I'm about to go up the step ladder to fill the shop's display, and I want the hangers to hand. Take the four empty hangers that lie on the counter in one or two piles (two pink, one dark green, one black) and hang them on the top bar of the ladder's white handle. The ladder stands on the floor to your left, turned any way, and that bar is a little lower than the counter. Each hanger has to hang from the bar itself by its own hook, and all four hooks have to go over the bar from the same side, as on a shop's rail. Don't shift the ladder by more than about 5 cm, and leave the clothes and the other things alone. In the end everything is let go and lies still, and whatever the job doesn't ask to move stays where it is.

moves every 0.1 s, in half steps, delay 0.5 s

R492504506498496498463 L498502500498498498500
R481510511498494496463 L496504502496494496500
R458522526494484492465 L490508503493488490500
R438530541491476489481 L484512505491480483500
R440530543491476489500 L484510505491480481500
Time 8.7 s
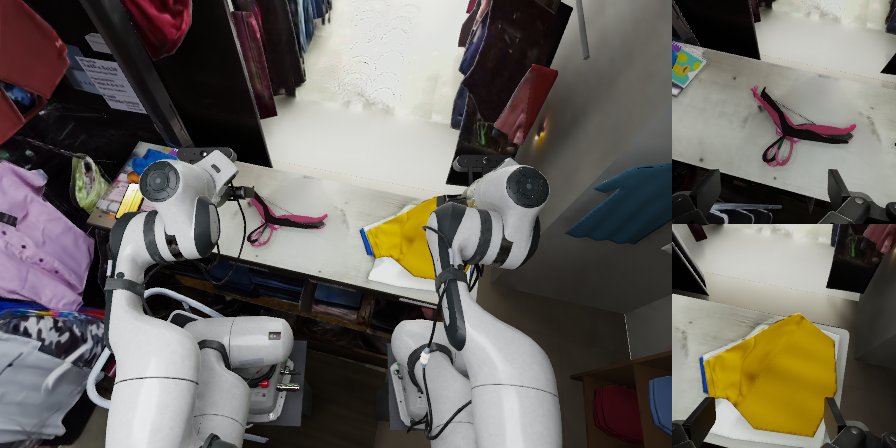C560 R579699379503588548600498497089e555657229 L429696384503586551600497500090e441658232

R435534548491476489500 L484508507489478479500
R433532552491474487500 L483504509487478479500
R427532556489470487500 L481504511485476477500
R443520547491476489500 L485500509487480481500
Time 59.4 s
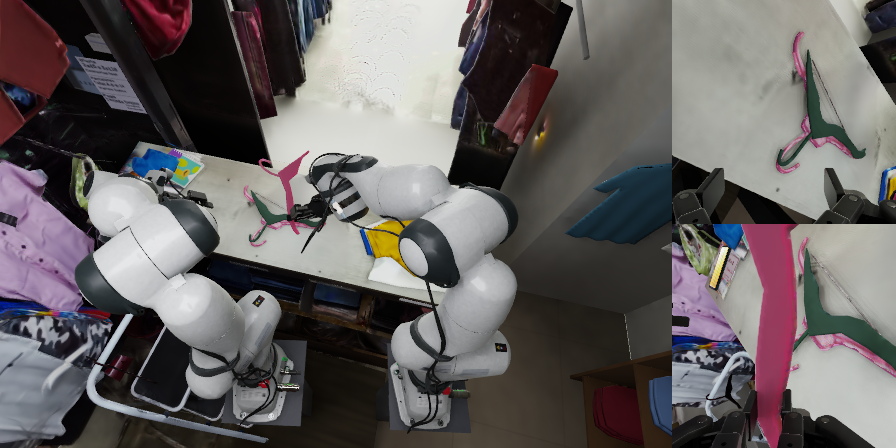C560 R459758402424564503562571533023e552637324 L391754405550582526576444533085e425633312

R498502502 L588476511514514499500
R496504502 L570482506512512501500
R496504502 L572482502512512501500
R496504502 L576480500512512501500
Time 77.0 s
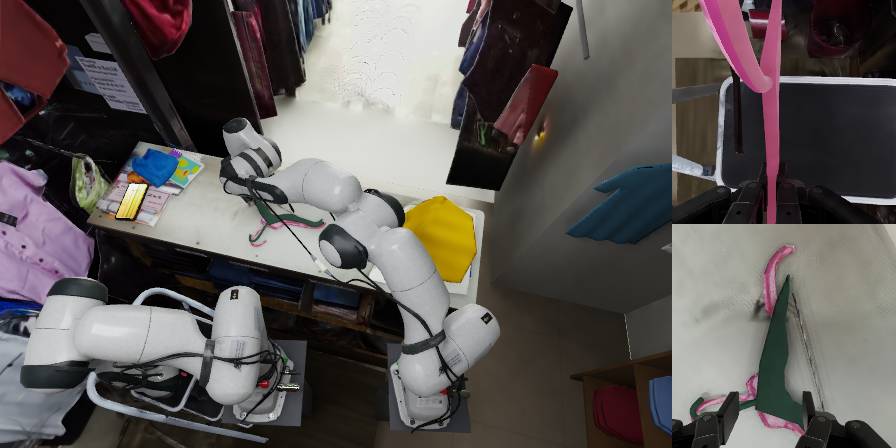C560 R429771431500600500574500568056e514680349 L332845301478597504527502596009e366681291

L493514526508506506491
L497510526508506504491
L499506526508506502491
L501502524508506502491
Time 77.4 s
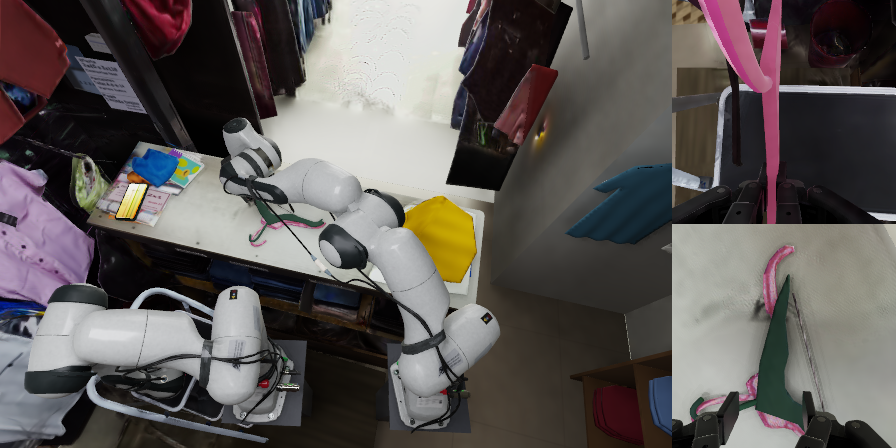C560 R429771431500600500574500568056e514680349 L330847301474596505527502596009e364686290

L501500524506506502491
L503500524506506502491
L503500524506506502491
L505502520506504500491
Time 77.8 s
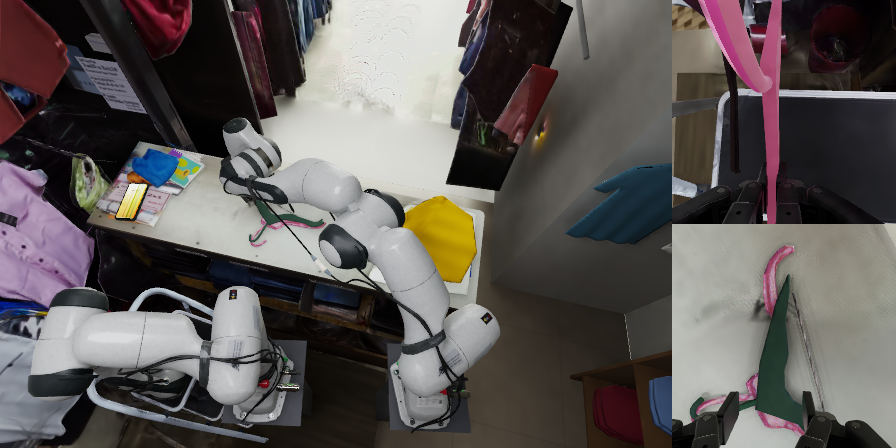C560 R429771431500600500574500568056e514680349 L329850302471596506527502596009e363689289

L505502510
L504500504
hold
hold
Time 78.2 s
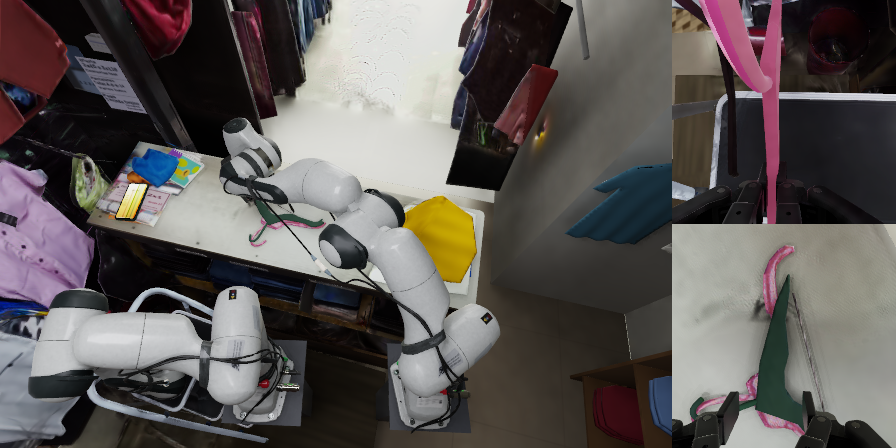C560 R429771431500600500574500568056e514680349 L328850303471595507528502596009e363690288

hold
hold
hold
hold
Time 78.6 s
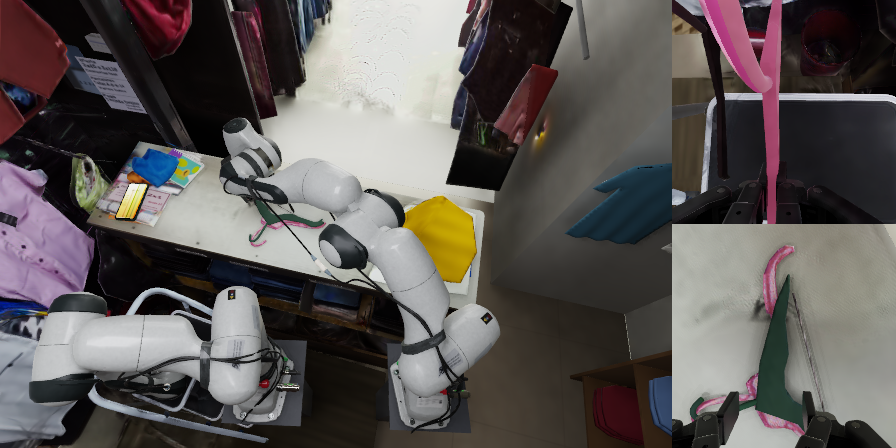C560 R429771431500600500574500568056e514680349 L329850305471595509529500596009e363691287

hold
L498498500
L494500502
L482500505
L469502508
R500510500 L455506514
R500520500 L449508517
R498536500 L445512519
R496550502 L445514521
R496558502 L451520517
R496562504 L455524514
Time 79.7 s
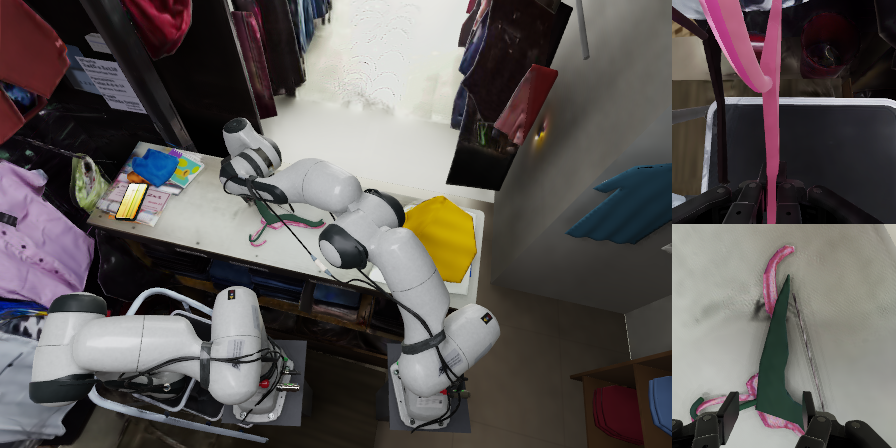C560 R429771431500600500574500568056e514680349 L326850305470595510530499596009e363691287

R496556504 L463532508496496498491
R498550506 L470538504496494498491
R498544508 L478544499496494498491
R500538508 L482546499496494498491
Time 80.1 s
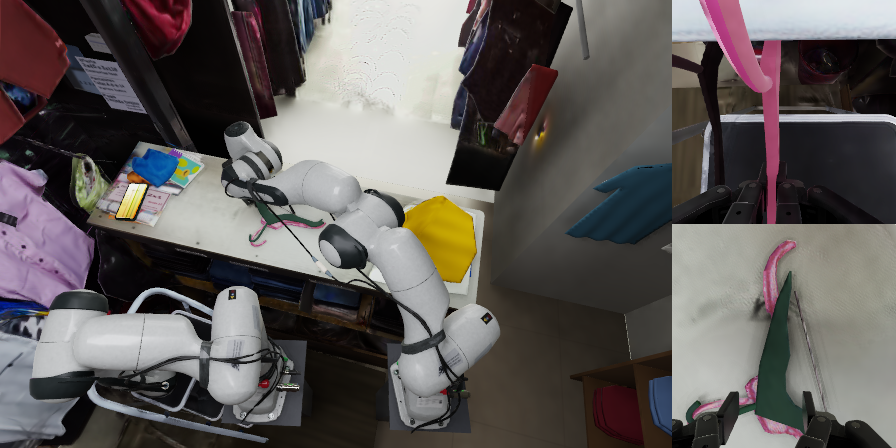C560 R429776430500600499574500568056e514681349 L319850308470595511531499595009e363691288

R499526510 L484538497496494498491
R499522510 L488536495496494498491
R499520510 L490534493496494498491
R499520512 L490532493496496498491
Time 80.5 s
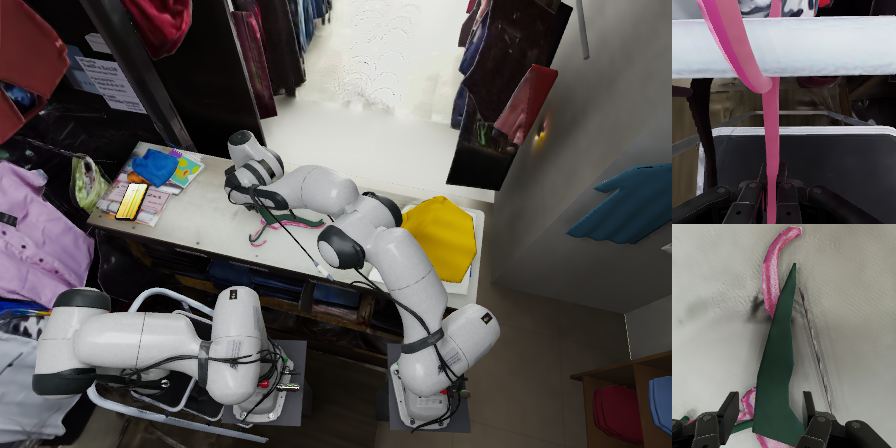C560 R429783430500600499574501568056e513684350 L315852310470595512532499595009e362693290

R501520512 L490532493496496498491
R501520512 L492532496496496498491
R501520512 L492530496496496498491
R501518512 L492526496496496498491
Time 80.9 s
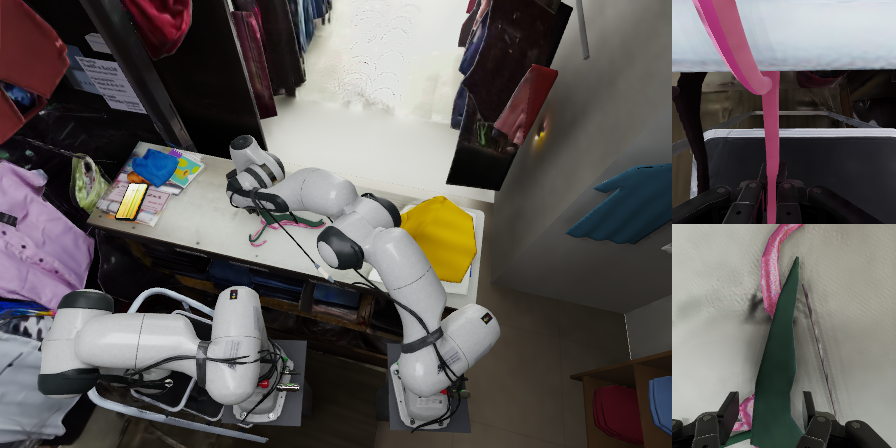C560 R428788429499600498574502568056e512686351 L314856311470595512531498595009e361697291

R501516514 L492524496
R501510514 L492518496
R501506514 L492514496
R501504514 L492512494
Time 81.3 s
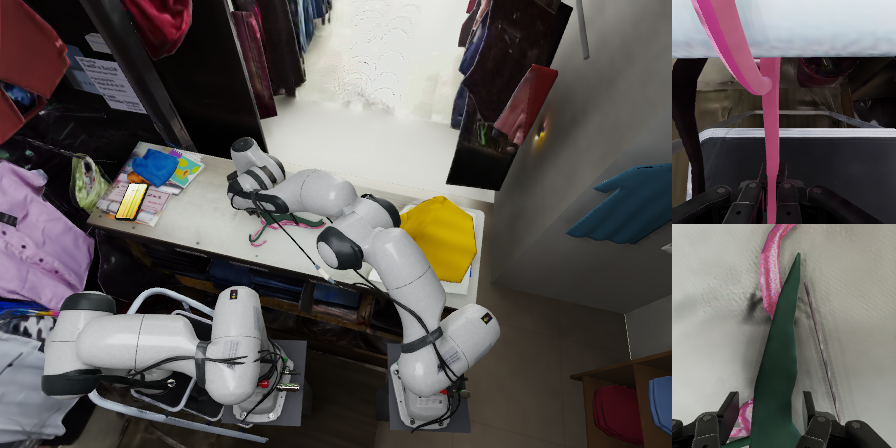C560 R428791429499600498574502568056e512687351 L313859310470595512531498595009e361700291

R501504514 L492512494
R501504514 L492512494
R501504514 L494510496
R499504510 L496508500
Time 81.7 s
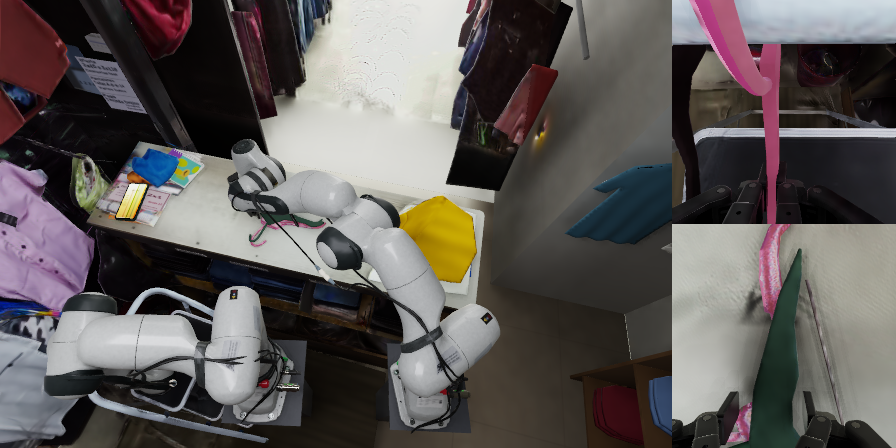C560 R428793429499600498574502568056e512688351 L313861311470595512531498595009e361702291

R498502508 L498506500
R496502504
R498500502
hold
R504498498
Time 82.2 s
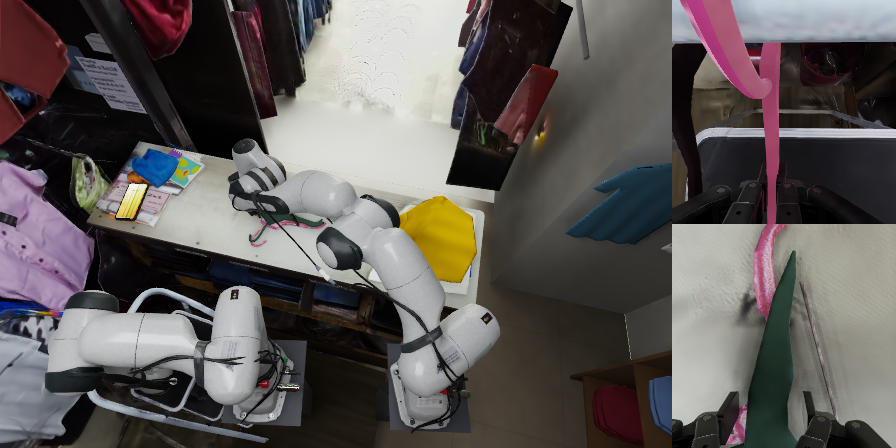C560 R429793430499600499574502567056e512689352 L313862310470595510530500595009e361703292

R506498498
R506498498
R504498498
R504498498
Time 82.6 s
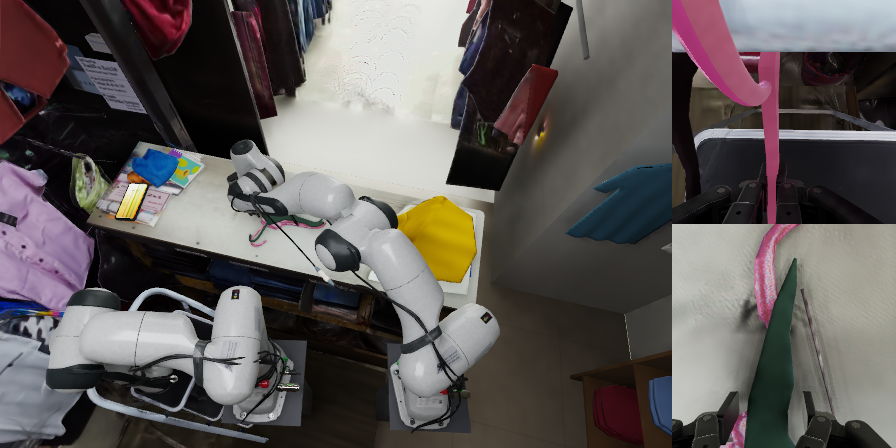C560 R428793431500600500573500568056e511690351 L312863310470595509529500596009e361703294

R502498498
hold
L502506498
R502500498 L502510498
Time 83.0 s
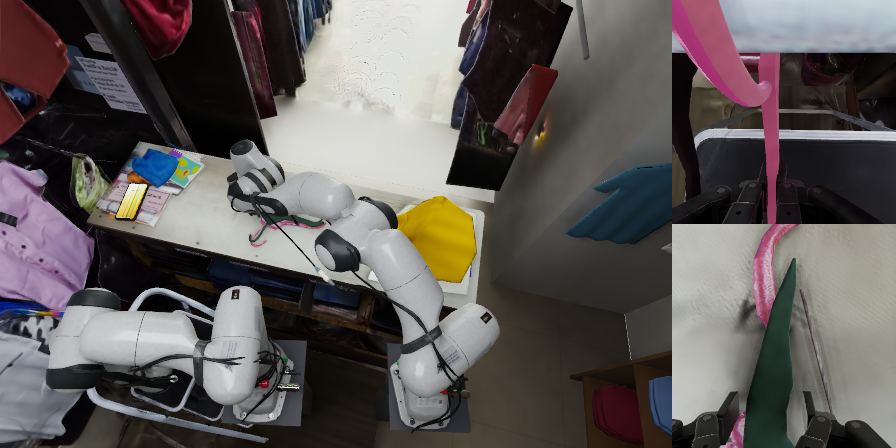C560 R428793431500600500573500568056e511690351 L312863310470595509529500596009e361703294

R502500498500500500460 L502510498500500500521
R502500498500500500460 L502510498500500500521
R502500498500500502460 L504510498500500500521
R502502498500500500460 L500506500500500500510
R502502498500500500460 L496500502
R500502496500500500460 L492496504
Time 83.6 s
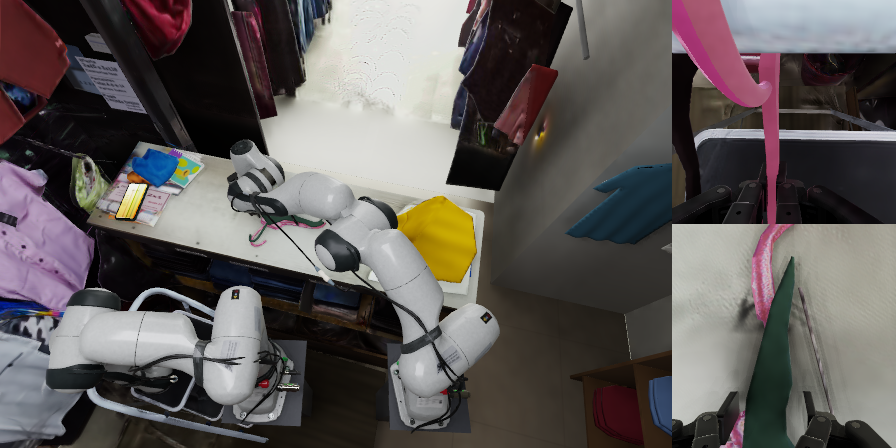C560 R428793431501600500574500568055e511690351 L312863310470595509529500596009e361703294

L494494504
L498494504
L500496502
L502496502
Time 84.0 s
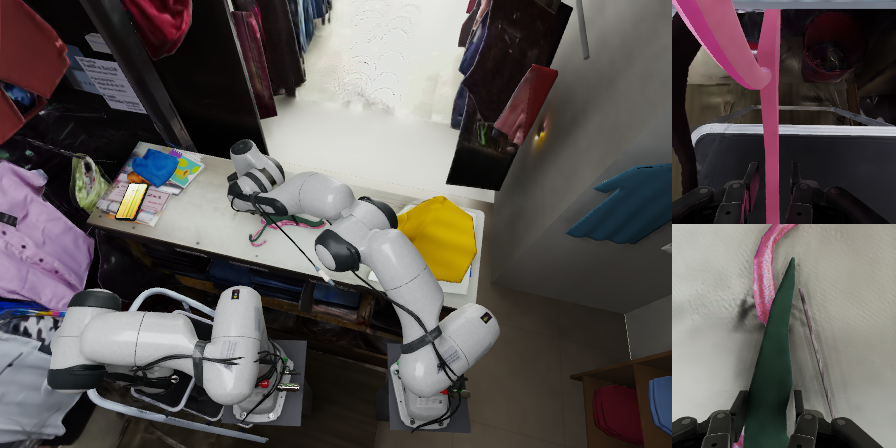C560 R428793431500600500574500568041e511690351 L313865309471595509529500596030e361704293

L502496502
R500496496 L502496502
R500492496 L502496502
R500472498 L504484502
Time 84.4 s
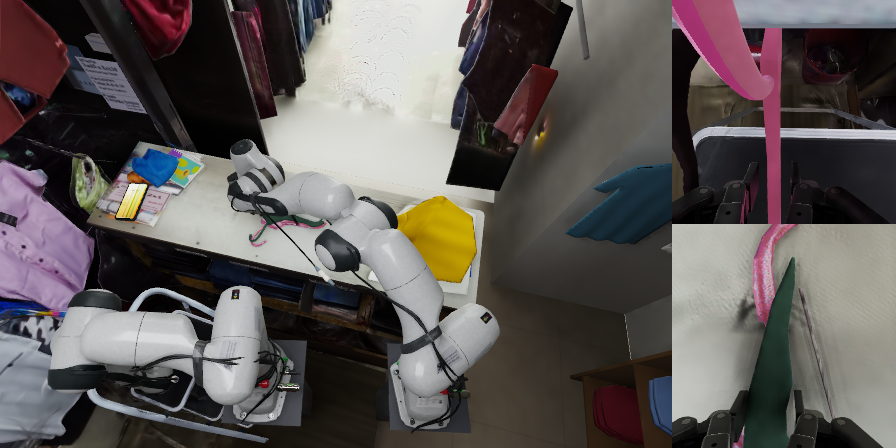C560 R428793431500600500574499568041e511690351 L312864309471595509529500596030e361705293

R500452498 L508474500
R500424500 L516450497
R502400498 L524430493
R502402496 L531406490
R502412494 L535390490
R502444492 L533380490
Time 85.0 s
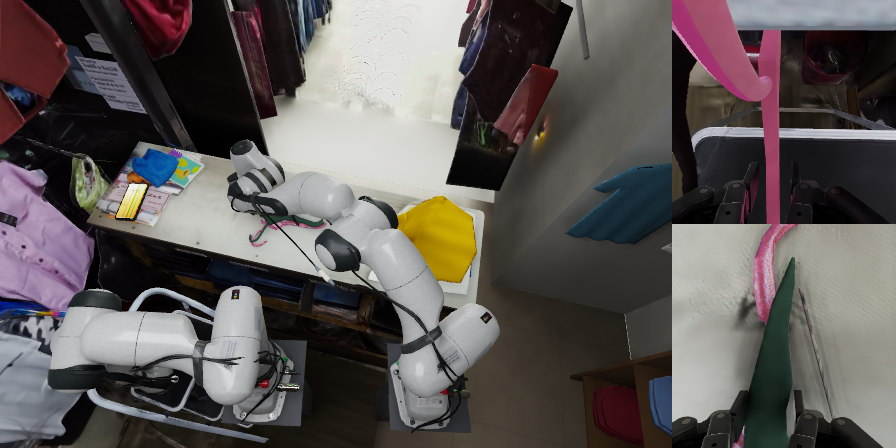C560 R428793431501600500574499568041e511689351 L312864310470595509529500596030e361704293

R500470492 L533376492
R500488492 L531388492
R500492494 L530390494
R498490496 L530392494
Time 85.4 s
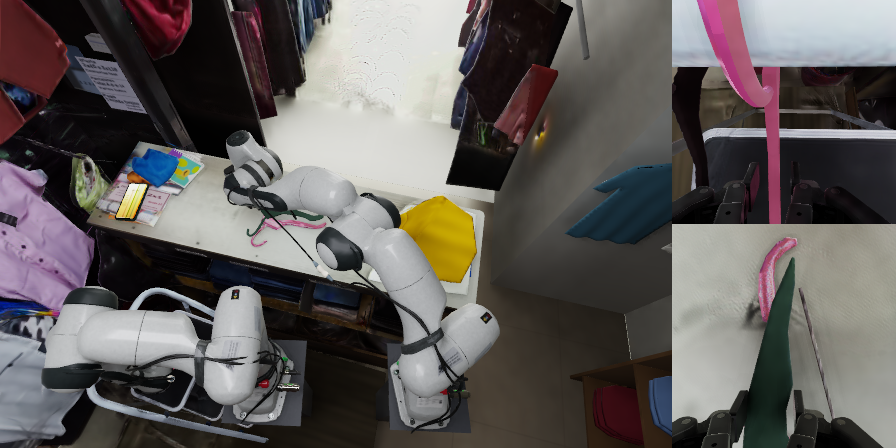C560 R428781431501600502574498568041e512685350 L313858310470595509530500595030e361698293

R496488498 L528396496
R496488498 L528396496
R496488498 L526404495
R496492500 L526414495
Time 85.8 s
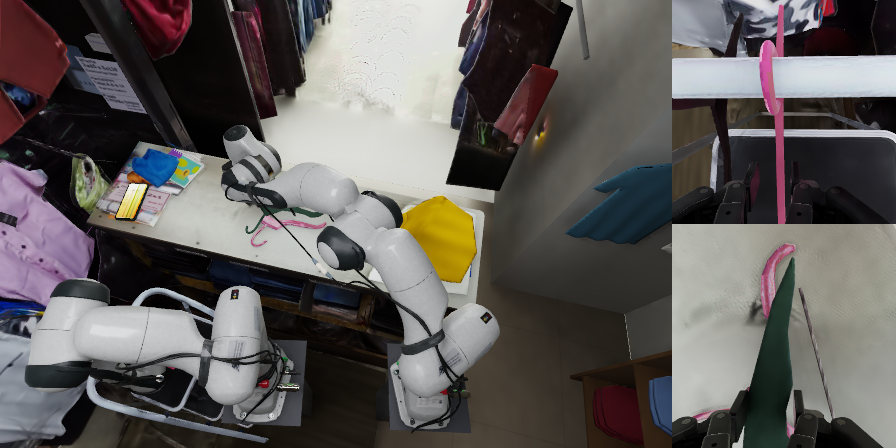C560 R429777431501600502573498568041e513682349 L314844309469595509530501595030e364685293

R494496500 L524428495
R494500500 L522440495
R496502500 L520452497
R496504502 L518460497
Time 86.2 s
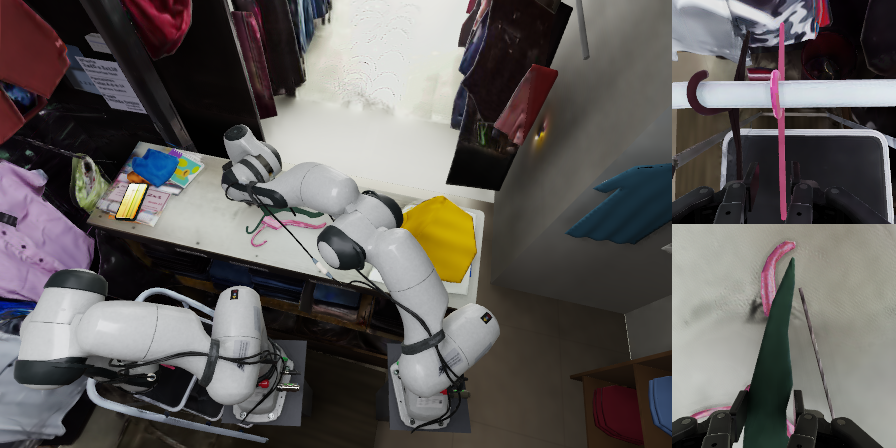C560 R429777431501600501574498568041e513681349 L315829309469595509530501595030e371671293

R498504502 L516464497
R498504502 L514468497
R498504502 L512468499
R498504502 L512468499
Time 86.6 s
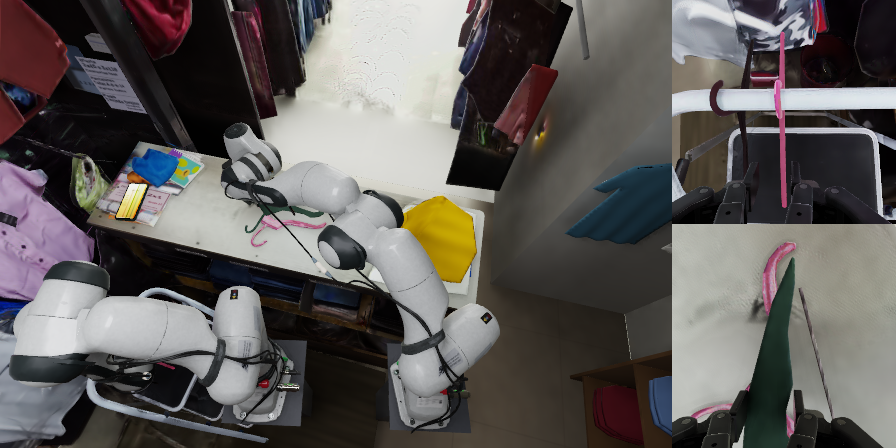C560 R429776430501600500574499567041e513681349 L316819308469595509531501595030e377662293

R498504502 L512470499
R498504502 L512474499
R498504502 L512480497
R498504502 L510484499
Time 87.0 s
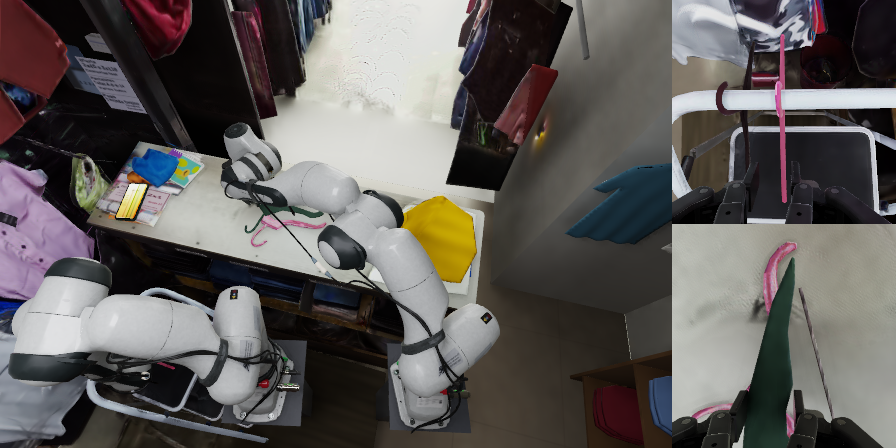C560 R429776430501600500574500567041e513681349 L317816308470595509531501595030e380658293

R498502502 L510488499
L510488499
L510488499
L508488498
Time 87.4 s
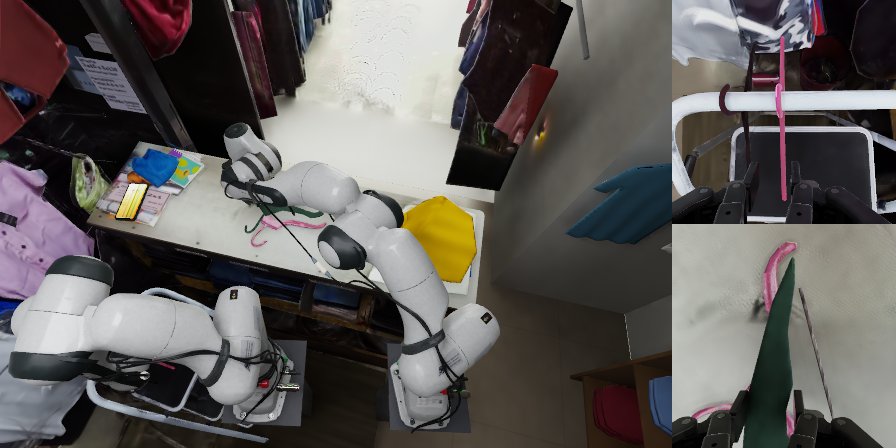C560 R429776430501600500574500567041e513681349 L317813308470595509531501595030e381656293

L506490498
L502494498
hold
hold
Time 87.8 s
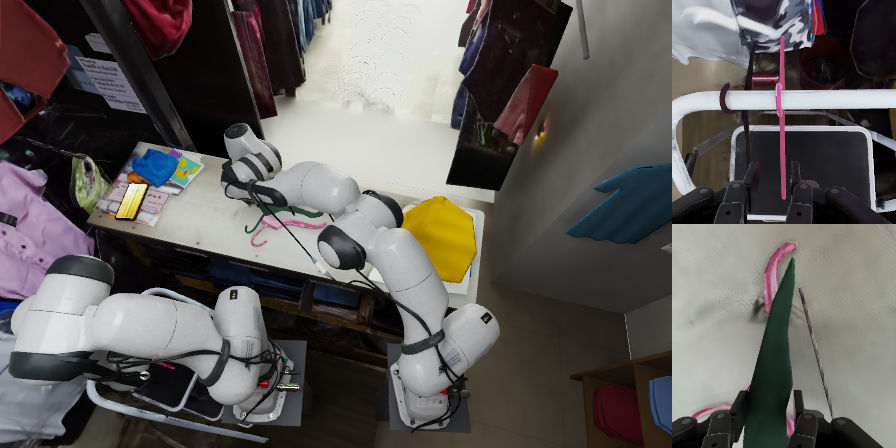C560 R429776430501600500574500567041e513681349 L318813308470595509530500595030e382655293

L498504502
L498504502
L498504502
L498504502
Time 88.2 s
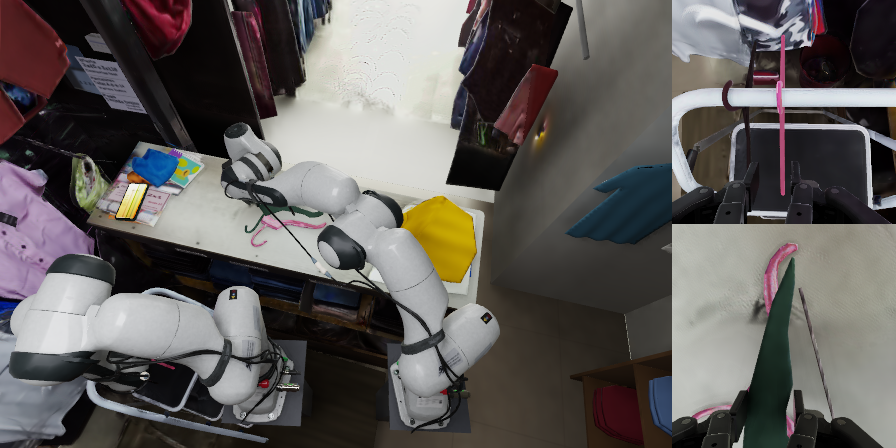C560 R429776431500600500574500568041e513682349 L319811308471595509529500596030e383654292

L498504500
L498504500
L498504500
L498504500
R504496502500504502490 L501498510500504498540
R506492502500508502490 L505492520498506496540
R514482503502518504490 L512476545495512490540
R522472503502528506490 L514458563493518486539
R526468501502528506490 L508452563491518489527
R536462496502532506490 L508440567491520489514
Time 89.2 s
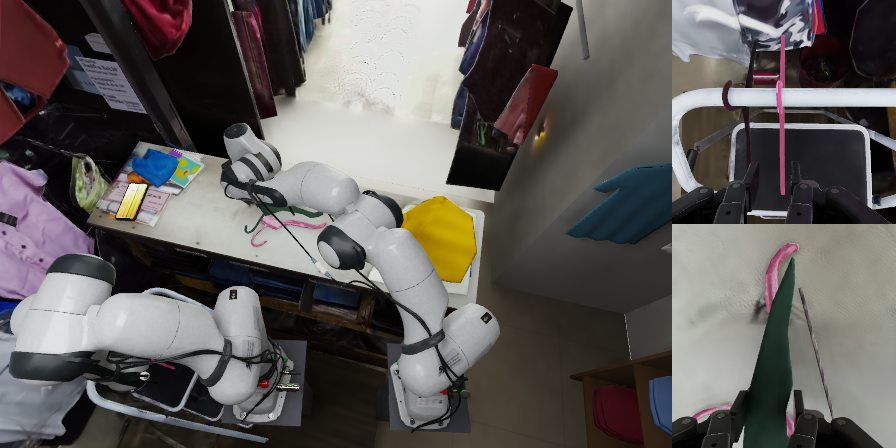C560 R428776430500600500574500568041e513682349 L319811308471595509529500596031e384653293

R541458490502534506490 L512438565489522487500
R545456486502538506490 L518438567489522485500
R541464482502530504490 L509450549491516489500
R543466480502530504490 L511450553493518490500
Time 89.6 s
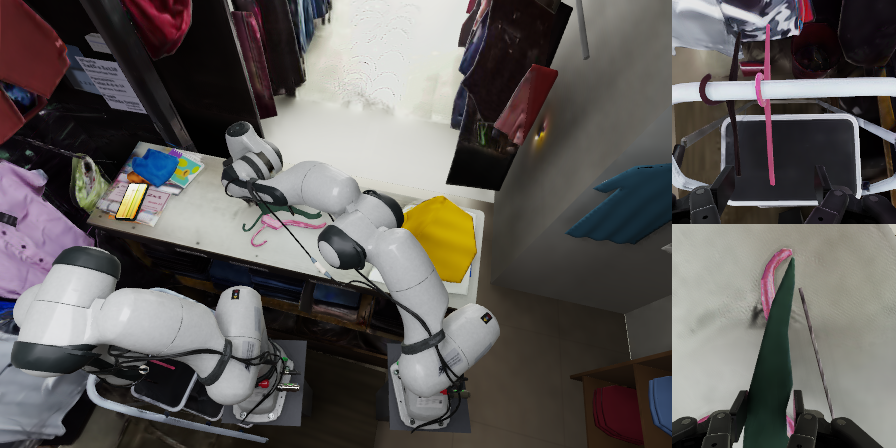C560 R428775431498600500577501564041e513681349 L322811312476597510533498594070e385652295

R543468480502532506490 L515452553493520488500
R545466483502534508490 L521450559491524485500
R543472482502528506490 L510458543491520489500
R545470481502528506490 L513454547491520489500
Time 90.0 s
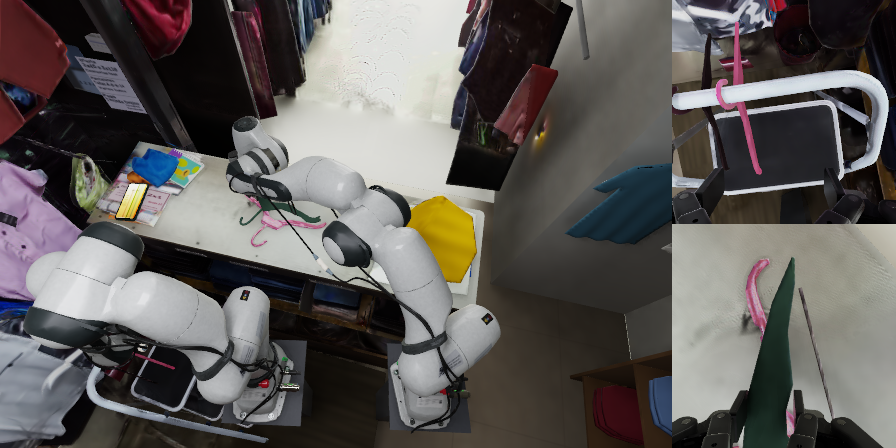C560 R430770433494600502586505551041e516675349 L325803325486599508544499590085e394645305

R543470480502532508490 L517454549491522489500
R543468480501534510490 L523450555491524487500
R541474480500528508490 L514458543492520492500
R543474478500528508490 L517456547494520492500
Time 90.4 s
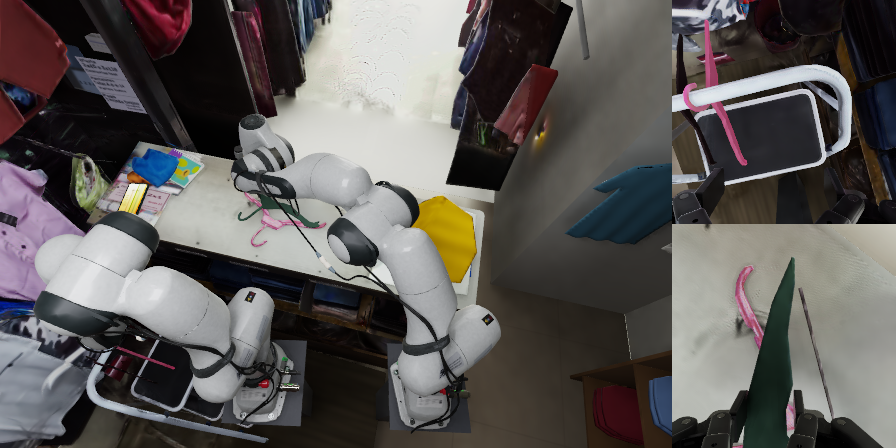C560 R433767433490599504592508539041e520669347 L330798335495600507552497586085e401642309

R543472480499530510490 L523454549495524490500
R543472480501534512490 L529450558493526488500
R539476478501528510490 L517458545494524492500
R541476476499528510490 L519456547494526492500
